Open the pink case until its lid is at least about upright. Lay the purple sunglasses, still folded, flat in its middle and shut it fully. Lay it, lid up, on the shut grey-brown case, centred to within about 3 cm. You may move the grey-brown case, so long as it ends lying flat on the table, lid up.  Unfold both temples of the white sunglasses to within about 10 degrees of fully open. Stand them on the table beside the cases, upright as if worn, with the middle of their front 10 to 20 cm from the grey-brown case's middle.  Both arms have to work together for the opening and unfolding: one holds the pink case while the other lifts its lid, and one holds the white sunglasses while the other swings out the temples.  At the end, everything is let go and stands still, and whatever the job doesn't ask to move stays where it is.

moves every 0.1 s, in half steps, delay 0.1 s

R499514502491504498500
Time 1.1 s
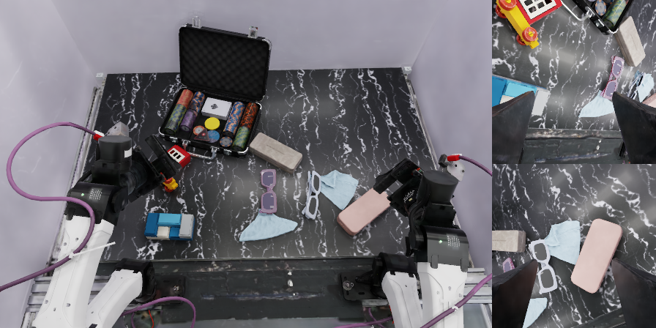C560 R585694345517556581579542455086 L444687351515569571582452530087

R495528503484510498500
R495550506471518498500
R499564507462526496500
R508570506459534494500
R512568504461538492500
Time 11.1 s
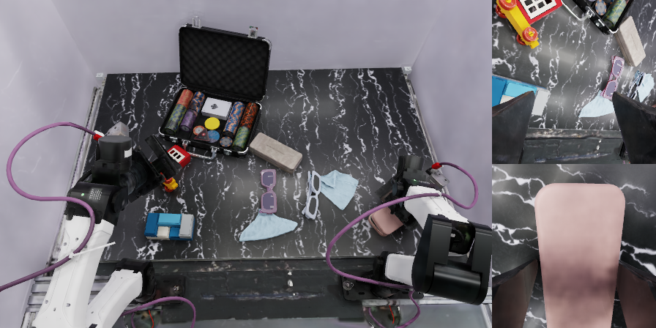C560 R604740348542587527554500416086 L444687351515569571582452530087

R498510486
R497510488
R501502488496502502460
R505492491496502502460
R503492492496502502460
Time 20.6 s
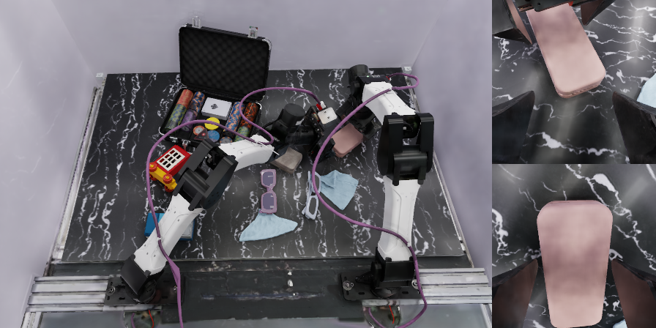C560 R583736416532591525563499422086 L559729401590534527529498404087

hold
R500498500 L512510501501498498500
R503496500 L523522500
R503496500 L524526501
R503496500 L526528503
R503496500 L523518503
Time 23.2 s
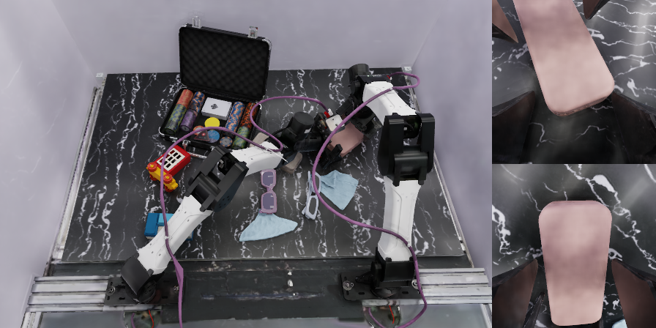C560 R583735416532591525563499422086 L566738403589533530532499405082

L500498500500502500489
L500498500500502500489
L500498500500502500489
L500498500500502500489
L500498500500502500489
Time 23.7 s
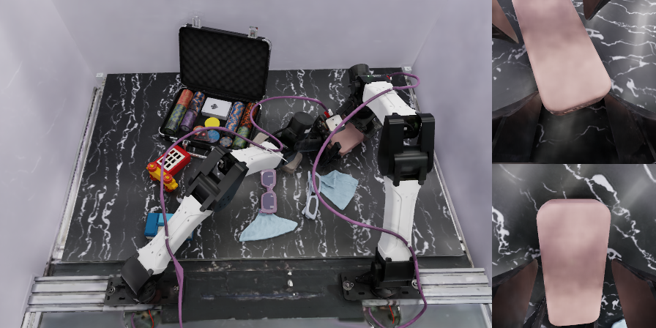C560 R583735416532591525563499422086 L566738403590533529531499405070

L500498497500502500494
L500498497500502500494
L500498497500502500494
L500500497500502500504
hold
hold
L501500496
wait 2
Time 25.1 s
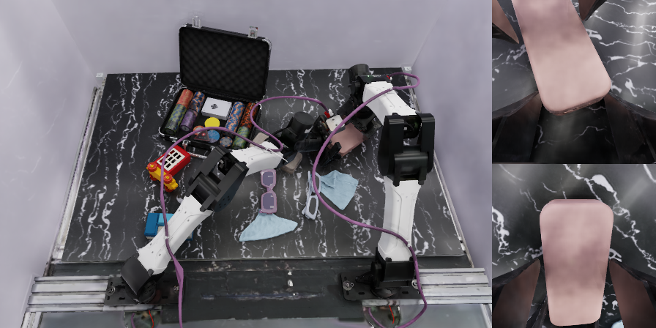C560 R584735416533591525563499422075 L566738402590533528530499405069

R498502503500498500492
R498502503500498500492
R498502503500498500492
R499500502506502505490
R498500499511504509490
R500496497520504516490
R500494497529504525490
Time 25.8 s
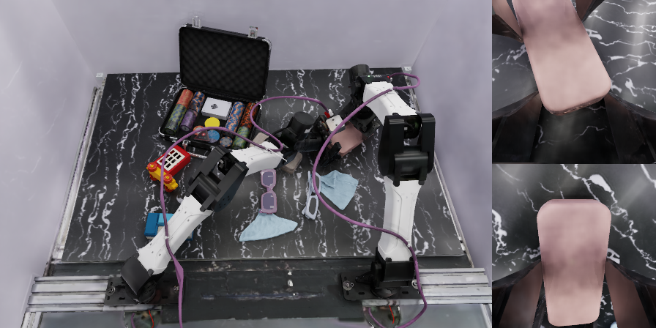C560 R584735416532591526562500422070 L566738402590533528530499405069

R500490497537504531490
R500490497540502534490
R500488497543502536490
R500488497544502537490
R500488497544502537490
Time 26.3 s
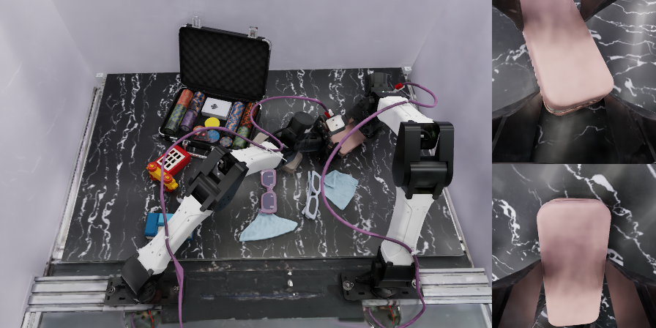C560 R585732414516587546560529425070 L566738402590533528530499405069

R500488497544502537490
R500490497543502539490
R500490497543502539490
R500490497540502536490
R498492499538502532490
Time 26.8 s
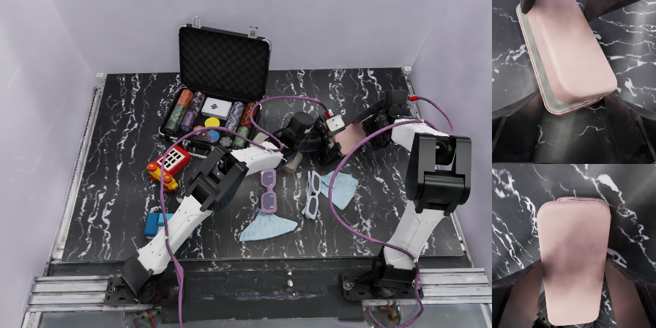C560 R586731413502577564552554434070 L566738402590533528530499405069

R496494502527504524490
R495496503519504518490
R493498505513504513490
R493498505510504510490
R493498505510504510490
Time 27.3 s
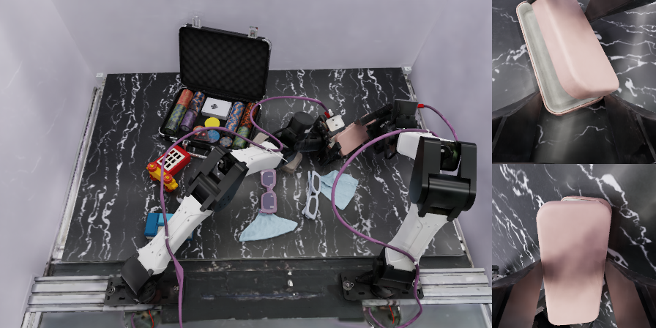C560 R586730412495570571548564440070 L566738402590533528530499405069

R493498505508504509490
R493498505508504509490
R493498505507506508490
R493498505507506508518
R493498505507504508518
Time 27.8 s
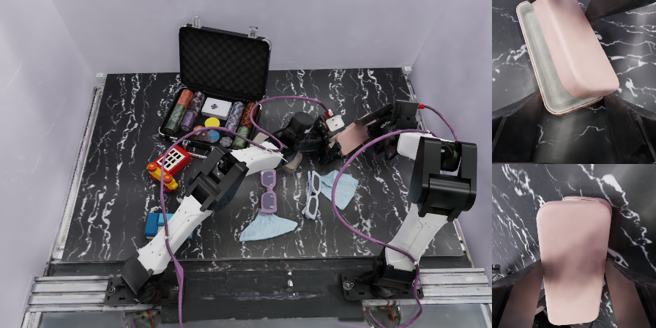C560 R586730412495569572547565441070 L566738402590533528530499405069

R493500502507504508516
R494502501
R496502499
R497498500
R496500499
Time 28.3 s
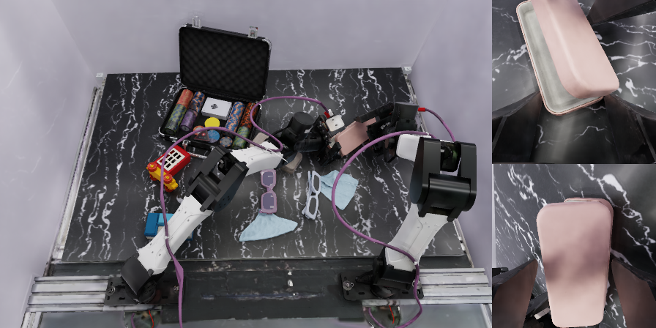C560 R586730413495567574542569441086 L566738402590533528530499405069

R507492491
R518484484
R522472479491498493500
R523460474481498485500
R512450479471496475500
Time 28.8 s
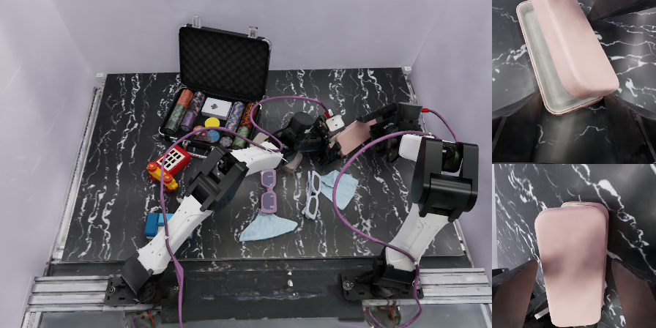C560 R588730412495568573541568439086 L566738402590533528530499405069

R508438493467494467500
R506444499461496462500
R496464489452494460500
R495492481445496460500
R501520473438498459500
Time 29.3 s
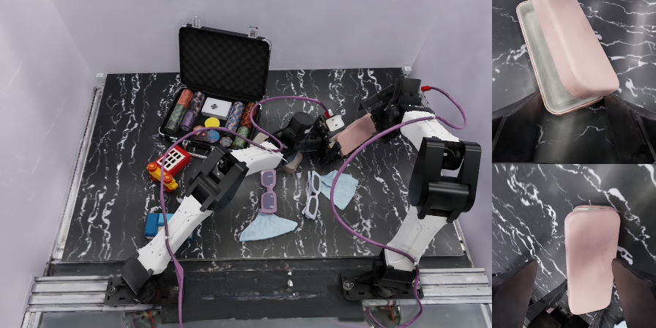C560 R588718416507578562553550431086 L566738402590533528530499405069

R503536467435500457500
R504532465435500457500
R506530467447500464500
R510530465459500471500
R514538460469500478500
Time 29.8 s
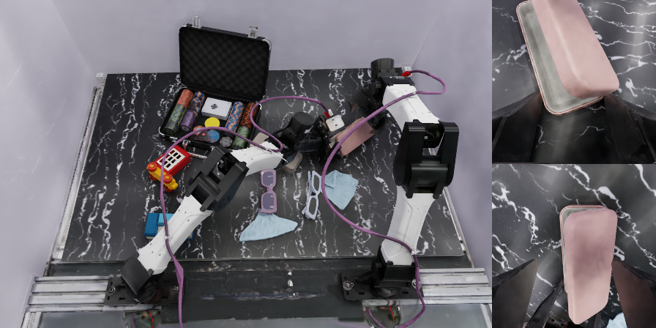C560 R586724417521589540559521422086 L566738402590533528530499405069

R516536467480500484500
R513524474487498487500
R511516476490496490500
R519510466490496490500
R525502461492496491500
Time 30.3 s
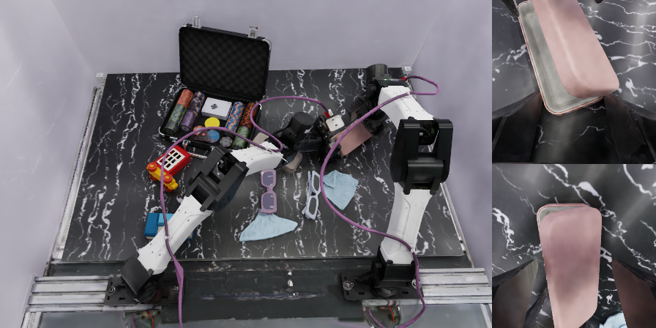C560 R587730414525591532559512420086 L566738402590533528530499405069

R533490455495496491500
R537472453497496490500
R545448456503498492500
R547438456503498492500
R537448466502498494500
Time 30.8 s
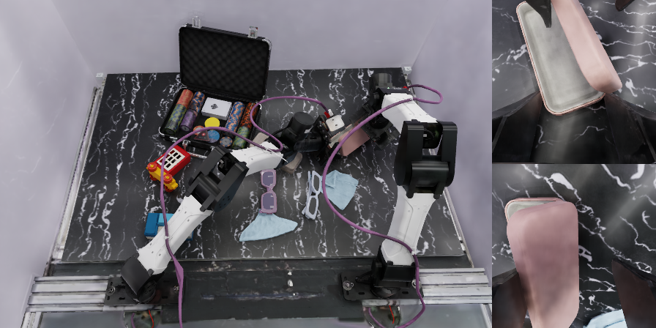C560 R591732407526592529559509420087 L566738402590533528530499405069

R529454467499496494500
R523464467498496496500
R522468462497496495500
R520466465498496496500
R519464469498496496500
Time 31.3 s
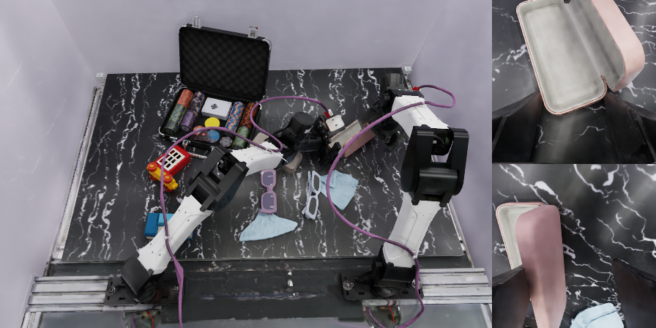C560 R595729403527591530559509420087 L566738402590533528530499405069

R517466472
R518470471
R517472465
R517472465
R514472473
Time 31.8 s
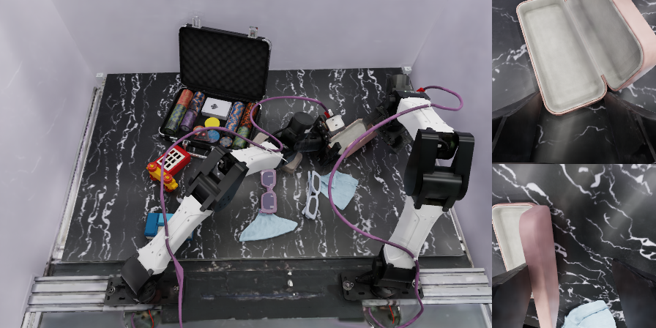C560 R598727400527591530559509420087 L566738402590533528530499405069

R509472479
R506476482
R505478484
R505478484
R505478484
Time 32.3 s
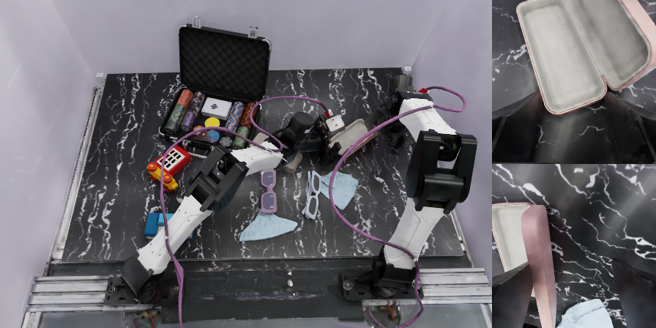C560 R598726399527591531560509420087 L566738402590533528530499405069

R505480484
R505486484
R503494487
R500504490
R499506494
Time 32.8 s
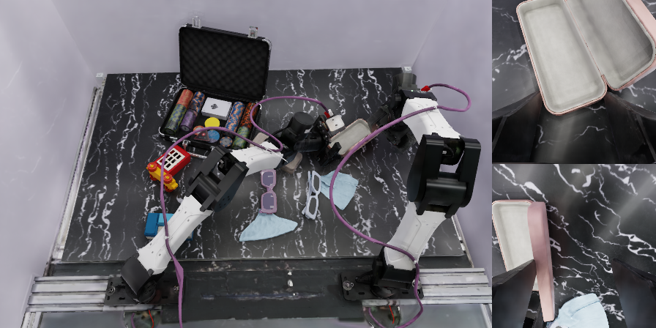C560 R599723398528591531561509421087 L566738402590533528530499405069

R500506497
R500504500
R502504501
R502504501
R502504501
R502504501
R502504501
R502504501
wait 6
L500500500500500500518
L500500500500500500518
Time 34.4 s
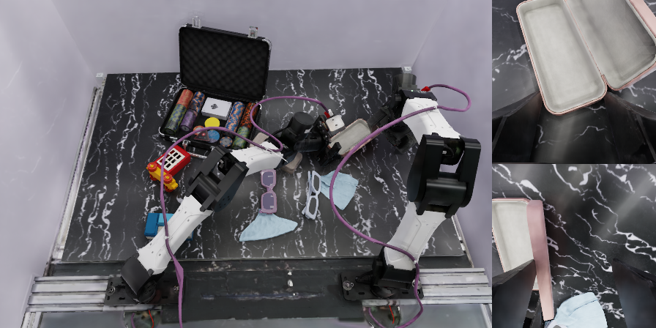C560 R599723397528591530561508421087 L566738402590533528530499405070

L500498500500500500515
hold
hold
hold
hold
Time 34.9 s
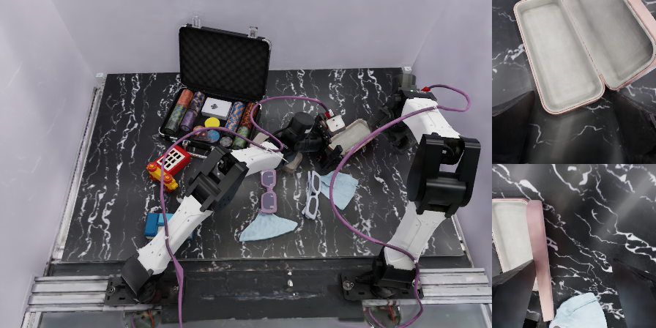C560 R599723397528591530561507421087 L566738402590534528530499405086

L484488498
L466476491
R493480509 L451454487
R486462517 L446432491
R472442516503496500500 L442418490499494492500
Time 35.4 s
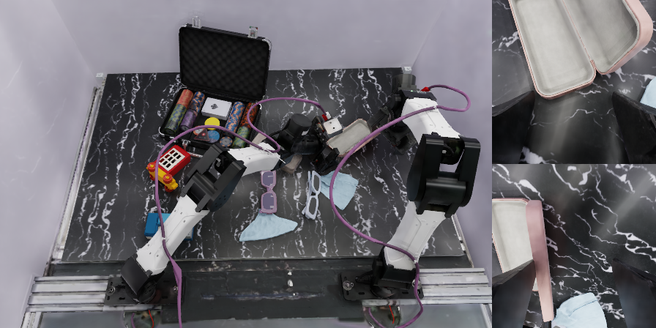C560 R599723397528592529561507421087 L560738397588539527530497405086

R459424514504492498500 L437406486500488487500
R445420502504488498500 L439400478498486483500
R425436489504482498500 L444406474496480479500
R413448478505478497500 L446416475494476478500
R405458472508476496500 L441430474492472478500
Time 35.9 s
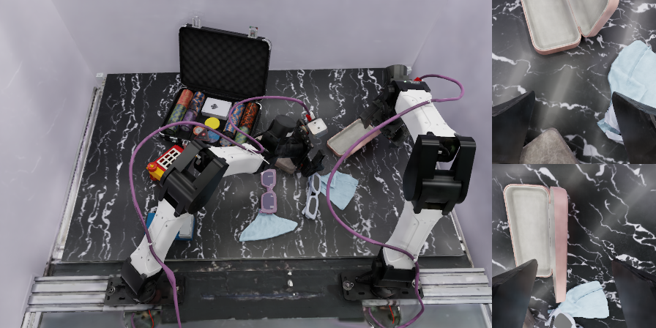C560 R592717399527591531566506425087 L547731389586542529536490407086

R428464472508482496500 L461440492496478479500
R431472471508482496500 L462442493497478478500
R430474476510482497500 L457446490494476478500
R418476472511478496500 L441454474489472479500
R431472481512480497500 L457448490495476481500
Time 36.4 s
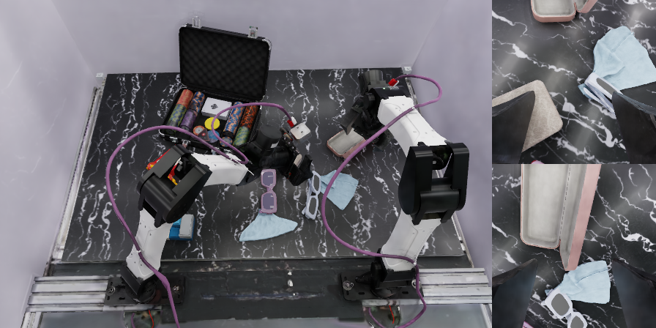C560 R576717393524591534578503437087 L535728378582544536548478415086

R428468485514480498500 L459446491493476479500
R428468485514480498500 L455450490493474479500
R416472477514476498500 L441458474488472480500
R428472482513482500500 L457456490495476481500
R428472482513482500500 L461448492496476479500
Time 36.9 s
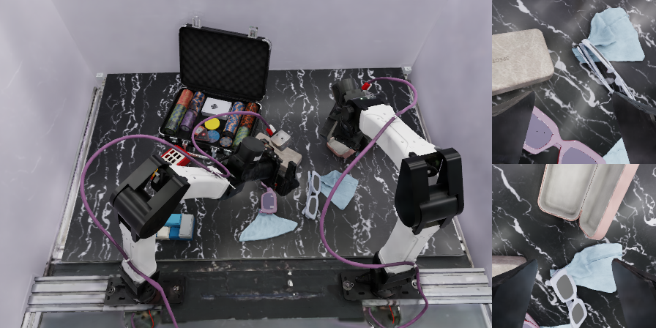C560 R563716389521590539586503449087 L524726370579546541557469424086

R430472483514482498500 L457452490493474479500
R417474476514478498500 L441460474489472481500
R429472480513482500500 L459458488494476482500
R431470481513482500500 L457460487492476484500
R431470481513484500500 L451470482488474486500
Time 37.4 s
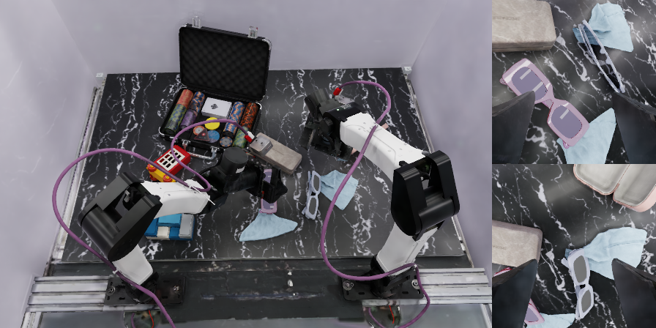C560 R548716384516588544593501463087 L514719363576544548565460435086

R416470477513480500500 L433482465481472488500
R428472482512482501500 L450480479486478489500
R428474482512482501500 L452476480484476488500
R427478486513482503500 L450482476483476489500
R414480483513478500500 L434490461477472490500
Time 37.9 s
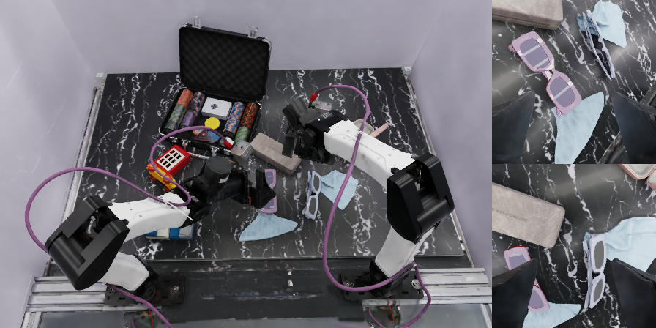C560 R537716380513587548597500475087 L504717355572546552570453446086

R424482486512482501500 L449488475483478492500
R426494490509484502495 L450486476482476491500
R425504495510484503495 L445494472479474494500
R412510492512480501500 L431500459474472495500
R422502495512484504500 L447498471481478495500
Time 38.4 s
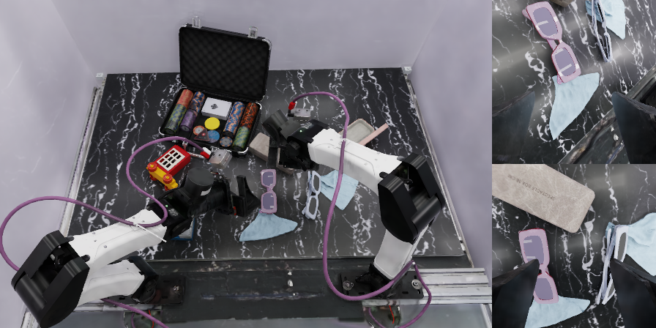C560 R524719375508586551599497489083 L492714345567550556574444462086

R434502497510486503492 L448498472479476494500
R452498503509492505492 L448508472477478497500
R458498505509492505494 L445510467476478499500
R459498504509492505500 L450502473480478497500
R462496500508492503500 L464506482484482498500
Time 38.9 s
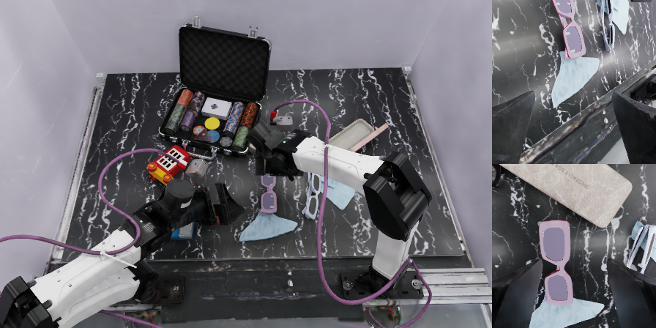C560 R516722373504585553600497496075 L483711338563552558575439474086

R470492502508494503500 L471512485483484499500
R480492502506496502500 L475512490484486500500
R485488503506498502500 L479508494487488500500
R488488503 L481502498491488498500
R488488503 L486498499494490498500
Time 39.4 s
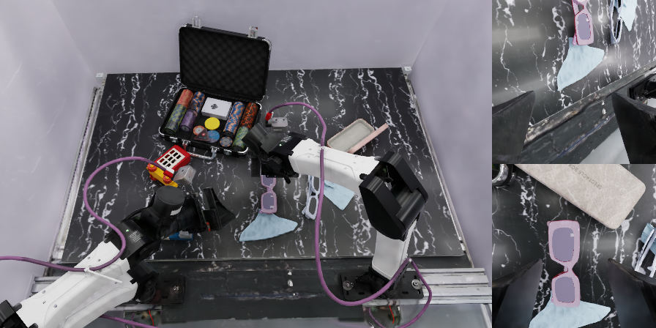C560 R514723373503584554600498498075 L477712333559557558576437484086

R486488502 L486496502494490498500
R487490500 L486496502494490498500
R489490501 L491496505495490496500
R492490504 L497492508498492496500
R495490506 L501490511500494497500
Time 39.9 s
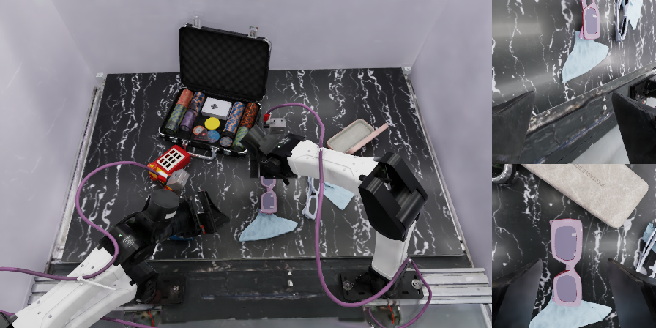C560 R513723373503583555600498499075 L474712331557559558577437489086

R495492506 L505492514
R496492505 L505490517
L508490516
L508488516
L508482516505498494500
